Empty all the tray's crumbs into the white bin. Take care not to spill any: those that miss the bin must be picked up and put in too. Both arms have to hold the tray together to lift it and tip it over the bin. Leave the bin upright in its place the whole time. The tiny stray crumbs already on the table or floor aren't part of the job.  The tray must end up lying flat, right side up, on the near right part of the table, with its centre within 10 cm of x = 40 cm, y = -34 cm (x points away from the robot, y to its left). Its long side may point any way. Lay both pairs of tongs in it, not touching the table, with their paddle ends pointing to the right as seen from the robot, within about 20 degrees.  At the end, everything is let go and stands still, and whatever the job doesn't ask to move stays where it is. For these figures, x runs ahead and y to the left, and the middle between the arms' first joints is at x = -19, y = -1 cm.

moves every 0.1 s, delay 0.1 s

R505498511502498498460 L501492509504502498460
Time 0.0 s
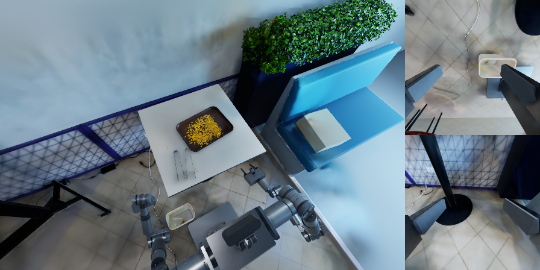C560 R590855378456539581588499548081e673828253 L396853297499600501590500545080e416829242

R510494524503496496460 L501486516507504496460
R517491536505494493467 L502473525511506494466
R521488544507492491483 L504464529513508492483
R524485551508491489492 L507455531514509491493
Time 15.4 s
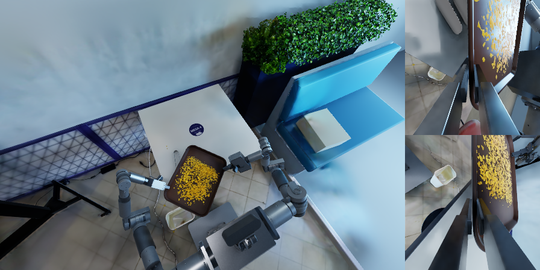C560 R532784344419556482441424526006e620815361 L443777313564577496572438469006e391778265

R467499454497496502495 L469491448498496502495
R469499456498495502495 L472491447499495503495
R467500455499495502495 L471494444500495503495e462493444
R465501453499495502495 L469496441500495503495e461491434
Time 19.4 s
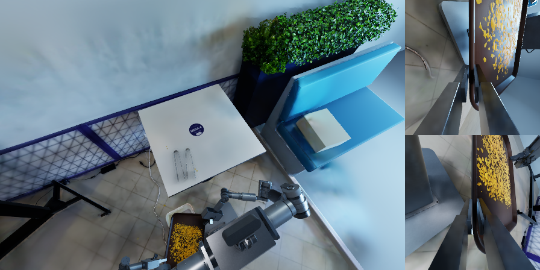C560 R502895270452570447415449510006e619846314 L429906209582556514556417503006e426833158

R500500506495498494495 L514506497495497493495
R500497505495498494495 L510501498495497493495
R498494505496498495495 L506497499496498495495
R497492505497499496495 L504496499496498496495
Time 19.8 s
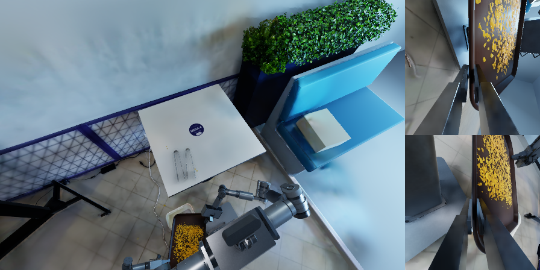C560 R504896272461570440410458510006e614846313 L435909207586549514548413511006e427834159

R497495503e492499498 L502497500497499498495
R498498501e497501496
R499498500
R500500500
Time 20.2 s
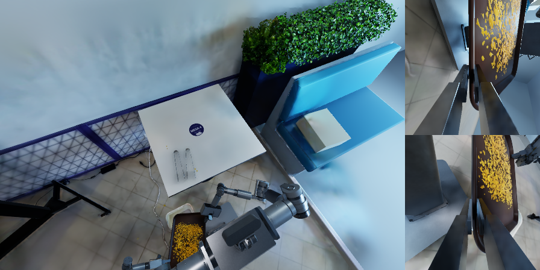C560 R503894274463570439409460510006e611845314 L435908208587547513545412514006e427834160

hold
hold
hold
hold
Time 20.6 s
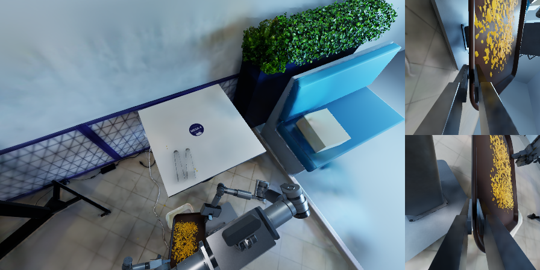C560 R503894274463570439409460510006e611845314 L435908208587547513545412514006e427834160

hold
hold
R502496499499500498495 L501499500499500497495
R504492498497501496495 L503497501498501495495
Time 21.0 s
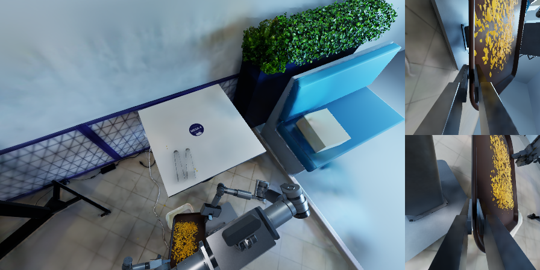C560 R503894274463570439409461510006e611845314 L435908207588547513545412515006e426834160

R501491500497501496495 L502496502497501495495
R498491503498500496495 L500496502498500496495
R497493502498500498495 L499496502498500498495
R497497501 L499496502
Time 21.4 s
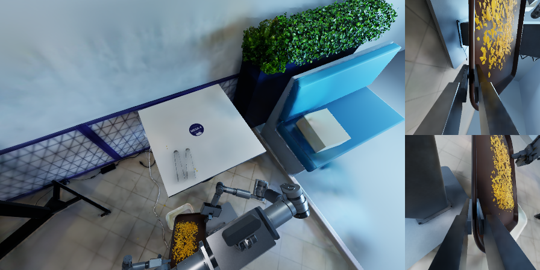C560 R504891274467570436406467513006e609844315 L436906208591541511539410518006e424835163

R500505500497501502495 L496493503497502502495
R501510499495502504495 L493491504496503504495
R503513498495504505495 L491489506496504505495
R504514497495504505495 L491489506496505505495
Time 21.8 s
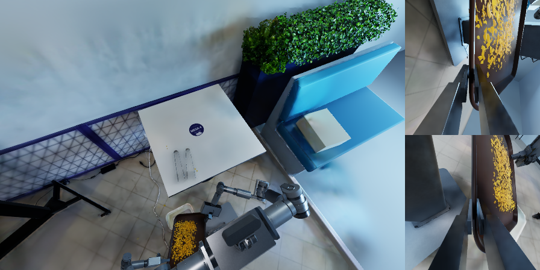C560 R504893274463565434408464516006e611845313 L434903209589545506542412522007e423834163

R504516496495504504495 L491489508496505505495
R503516497495504505495 L491490508496505505495
R503516497495504505495 L493490508496504506495
R504516497495504504495 L494490508496504506495
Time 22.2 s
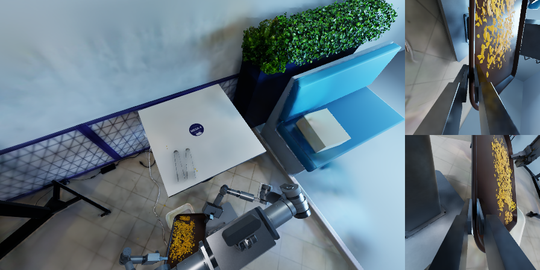C560 R504900273453556432413458525006e617847307 L430898212585552496551418526007e420834165

R502512496495503503495 L496491506497503504495
R501509496495501502495 L496492505497502502495
R500505498496501502495 L497490503497501502495
R499503499496501502495 L498489503497501502495
